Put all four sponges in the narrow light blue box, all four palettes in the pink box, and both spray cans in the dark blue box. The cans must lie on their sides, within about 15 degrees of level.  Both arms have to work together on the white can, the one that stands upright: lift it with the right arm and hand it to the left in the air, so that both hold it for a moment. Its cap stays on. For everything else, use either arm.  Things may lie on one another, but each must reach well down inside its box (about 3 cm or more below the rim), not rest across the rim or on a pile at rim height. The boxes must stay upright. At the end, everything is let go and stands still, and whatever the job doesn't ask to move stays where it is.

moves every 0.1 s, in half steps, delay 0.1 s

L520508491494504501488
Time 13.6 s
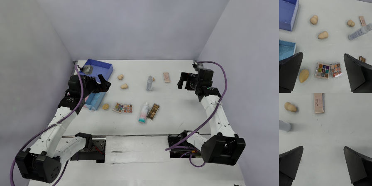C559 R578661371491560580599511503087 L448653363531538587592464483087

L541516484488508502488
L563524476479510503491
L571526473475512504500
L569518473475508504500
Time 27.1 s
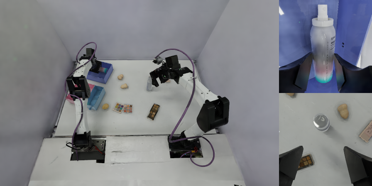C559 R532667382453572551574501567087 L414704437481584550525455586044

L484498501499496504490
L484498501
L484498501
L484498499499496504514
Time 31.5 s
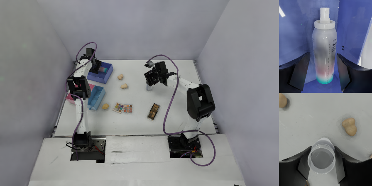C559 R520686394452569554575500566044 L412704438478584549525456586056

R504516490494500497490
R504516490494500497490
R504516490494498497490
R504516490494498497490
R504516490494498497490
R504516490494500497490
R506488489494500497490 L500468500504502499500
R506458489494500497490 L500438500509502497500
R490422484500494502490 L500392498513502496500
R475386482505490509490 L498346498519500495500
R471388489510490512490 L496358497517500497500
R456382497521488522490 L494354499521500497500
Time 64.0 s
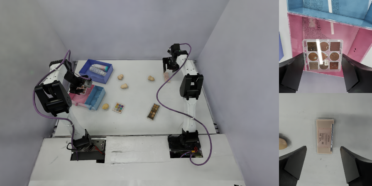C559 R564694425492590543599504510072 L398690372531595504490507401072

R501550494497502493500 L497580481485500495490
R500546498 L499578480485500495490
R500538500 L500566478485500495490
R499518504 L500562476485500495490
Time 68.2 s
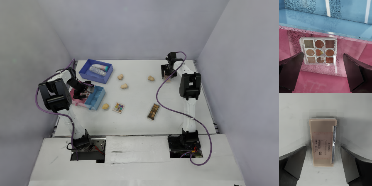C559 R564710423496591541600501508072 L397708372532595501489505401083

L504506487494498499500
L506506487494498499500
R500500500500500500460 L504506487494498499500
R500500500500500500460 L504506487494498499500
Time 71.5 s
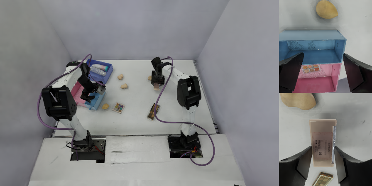C559 R537700393503594534600500492046 L426687354531593482475489404083

R438454456516524503490 L595474511527504494500
R440454456514524502490 L595474511528504492500
R443456450512524500490 L597474512526502490500
R446458447510524500490 L600474508526502490500
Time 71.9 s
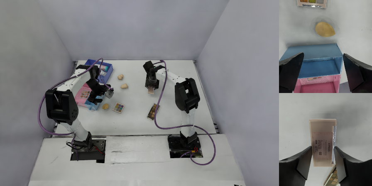C559 R525698385505593536599501485046 L438687350528594481470490405083

R457482451510522500490 L602474508526502488500
R467502456508520499490 L604474507524504488500
R487524478508516499490 L604478507525504486500
R493532503512514500490 L604482509523504485500
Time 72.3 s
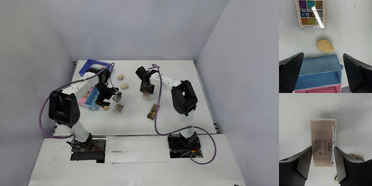C559 R518701375508594534598499479046 L450689346526594480465490407083

R497526520514510502490 L594502509523502483500
R496520526514506502490 L583514515523500483500
R494512525514504500490 L563512522521496483500
R496514524510504500490 L551512533523496481500
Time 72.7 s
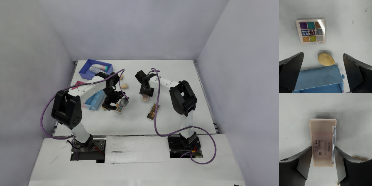C559 R517706374508593535597501475046 L460693341524595479461490408083

R499516520509504497490 L547510538523496481500
R499516518509502497490 L541516535521498483500
R502512514509502497516 L541510535521500483500
R502504514509502497516 L541506537519500483500
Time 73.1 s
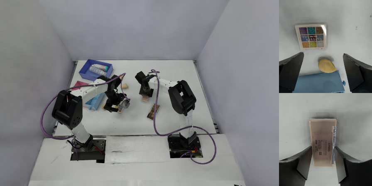C559 R517709374508593536597502475046 L461698341525595481462491408083

R499496516509502497516 L539504535519500483500
R499494516507502497500 L537496534519500485500
R500494514507502497500 L537496532519500485500
R500494514507502497500 L537496532517500484500
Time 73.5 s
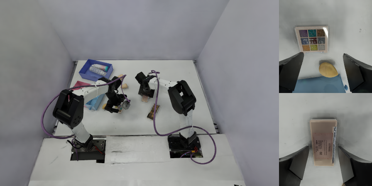C559 R517710375508593537597502474061 L461701342526595482462492408083

R500494514507502497500 L535500532517500484500
R498494512 L535498532517500484500
R496494510 L535492532517500484500
R493494507 L535486532517500484500
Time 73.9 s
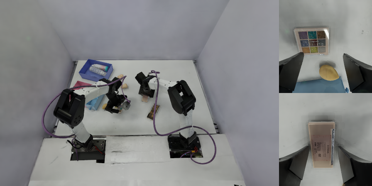C559 R518710375510592538596500474061 L462703342526595482462493408083

R493492507 L535484532517500484500
R493494503 L534482530517500484500
L534482530517500484500
L530484525514500486500
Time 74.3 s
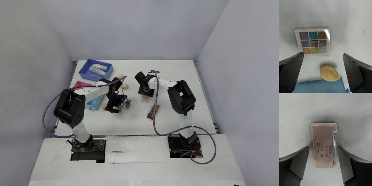C559 R517709376510591540596501474061 L462704342527595483462494408083

L525484522512500490500
L517484517509500491500
L510484512507500495500
L505486509507500497500
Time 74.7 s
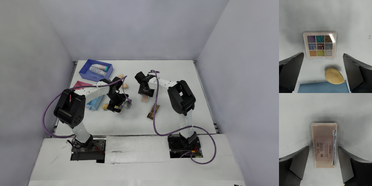C559 R517709376510591540596501474061 L465703345531594486462499407083

L501488506
L501494504
hold
hold
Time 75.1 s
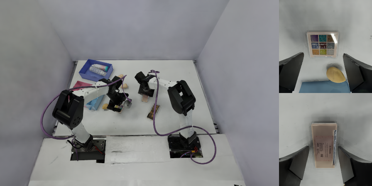C559 R517709376510591540596501474061 L466702345532594488462501407083

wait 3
L498506502
L496514499
L496518499
L496522497
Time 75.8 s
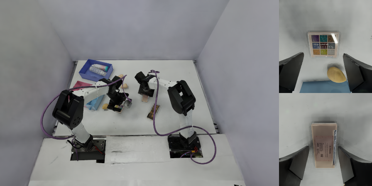C559 R517709376510591540596501474061 L466702346532594489462502407083

L495528495
L493532493
L490538488495498503500
L488544486493498505500
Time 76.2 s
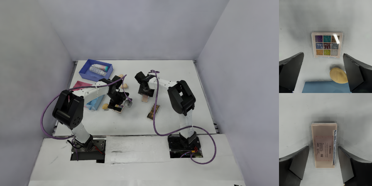C559 R517709376510591540596501474061 L467702347534594491462505408083

L488544484493498505500
L490544486493498505500
L490546486493498505500
L490546486493500505500
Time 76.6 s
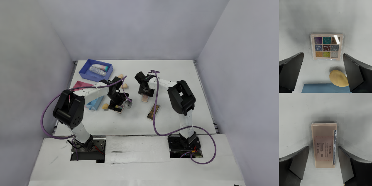C559 R517709376510591540596501474061 L467704347534594492463505407083

L488546486493500505500
L488546486493500505500
L488544486493500505500
L488546486493500505500
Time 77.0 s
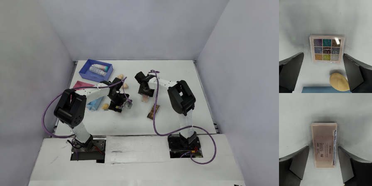C559 R517709376510591540596501474061 L467707347534594492463505407083

L488546484493500505500
L488544484493500505500
L500500500500500500500
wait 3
L500502500500500500460
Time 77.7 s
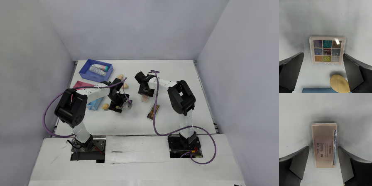C559 R517709376510591540596501474061 L467708347534594492463505407083

L500502500500500500460
L500502500500500500460
L500502500500500500460
L500502500500500500460
